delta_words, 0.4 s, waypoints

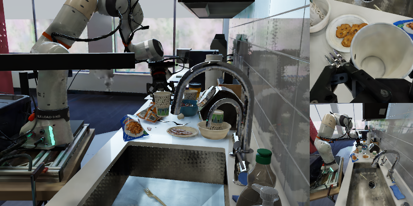R 37 328 1418, 11 71 -70, -99 4 -11, 80. Camera 629, 0 23 97, 100 0 0

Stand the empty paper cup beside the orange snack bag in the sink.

R left 6 up 17 near 3 tipnear 1 tipleft 2 open 1
